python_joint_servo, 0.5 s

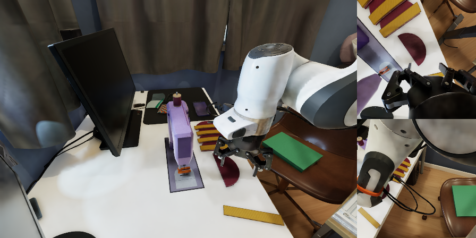R joints 22 20 28 -138 -26 154 -53, 290 388 62, 0 -1 -100, -80 -59 1, 89. Camera 98 691 460, 74 -39 -55, -48 -88 -2
arm.servo_j([0.390, 0.350, 0.483, -2.411, -0.459, 2.689, -0.928])
arm.gripper.move(0.089)

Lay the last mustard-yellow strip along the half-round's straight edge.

arm.servo_j([0.531, 0.310, 0.422, -2.463, -0.378, 2.730, -0.410])
